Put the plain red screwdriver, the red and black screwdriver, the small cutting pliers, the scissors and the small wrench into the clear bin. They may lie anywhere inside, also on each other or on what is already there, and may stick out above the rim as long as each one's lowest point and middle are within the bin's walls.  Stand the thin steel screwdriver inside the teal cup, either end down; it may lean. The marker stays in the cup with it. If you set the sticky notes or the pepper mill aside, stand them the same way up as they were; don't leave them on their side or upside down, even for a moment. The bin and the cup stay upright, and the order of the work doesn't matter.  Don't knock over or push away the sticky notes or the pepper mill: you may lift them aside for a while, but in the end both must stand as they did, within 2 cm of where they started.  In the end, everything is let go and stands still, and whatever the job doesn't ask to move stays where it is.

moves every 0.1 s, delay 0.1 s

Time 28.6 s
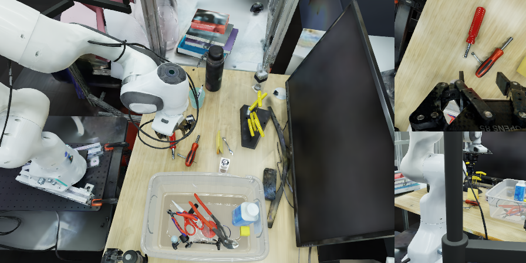C560 R475703366495600504594504534058e376578352

R491553552496521497500
R493560539497517498500
R495561523498511499500
R496560514498507500500
R498552508499505501500
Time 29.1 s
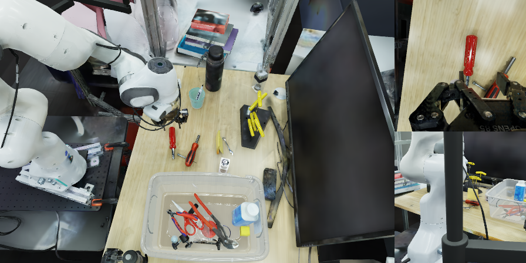C560 R470721383500600501599500514058e383580356

R499546506499503501500
R500536505
R501529503
R503519503
R504512502
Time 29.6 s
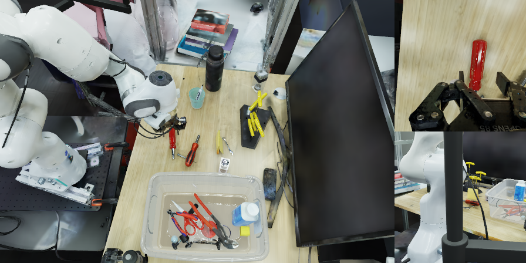C560 R468734384499600501599501513058e394583357

R505507502
R505505501
R505505501
R505505501
R505505502
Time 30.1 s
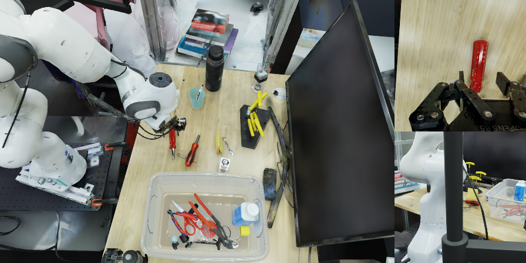C560 R467735384499600501599501512058e395584357

R504505503
R504503502
R503502502
R502500500
hold
